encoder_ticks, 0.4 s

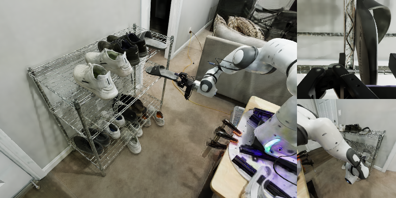R joints -48 97 14 -61 121 114 -77, 688 -345 -136, 100 6 0, 0 0 100, 60. Camera 220 673 661, 42 -58 -70, -79 -61 4
1498,3148,2207,1359,3427,3344,1172,60

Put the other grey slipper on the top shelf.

1498,3148,2206,1363,3427,3343,1174,56
